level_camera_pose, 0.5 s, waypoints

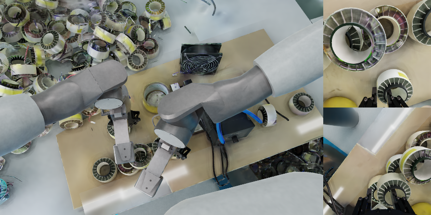R 28 759 175, 0 100 0, -86 -1 52, 36. L -104 800 263, 0 100 -1, -99 0 -16, 17. Camera 832, 0 93 37, 100 0 0
R507690294500600500414499552036 L474700316500600499401500484017

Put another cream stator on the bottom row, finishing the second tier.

R519670303499600500414499552037 L471687316501600500412500452000
